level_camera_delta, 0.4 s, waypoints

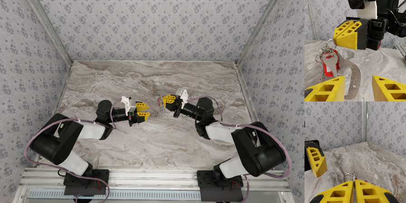R 54 668 425, -88 2 47, 47 2 88, 2. L -24 687 376, 98 1 17, 17 -6 -98, 28. Camera 871, 0 85 53, 100 0 0

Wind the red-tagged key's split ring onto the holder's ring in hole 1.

R485503474500463500498 L497493525505524499500
